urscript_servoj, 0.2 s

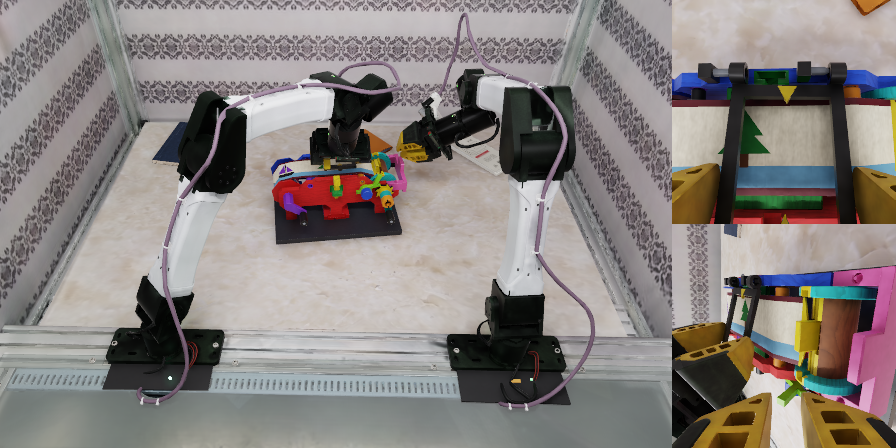R joints 4 110 88 -53 -56 8, 390 -136 164, 9 83 -55, 12 -56 -82, 13. L joints -48 121 112 -62 -24 -48, 377 0 147, 51 7 -86, 11 -99 -2, 67. Camera -534 -14 820, 73 2 -69, 2 -100 0
servoj([0.0765, 1.9114, 1.5363, -0.9309, -0.9770, 0.1393]) # right
rq_move(218) # right
servoj([-0.8291, 2.1105, 1.9528, -1.0815, -0.4243, -0.8455]) # left
rq_move(70) # left

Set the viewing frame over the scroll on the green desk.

rq_move(221) # right
servoj([-0.8216, 2.1163, 1.9551, -1.1003, -0.4439, -0.8591]) # left
rq_move(182) # left
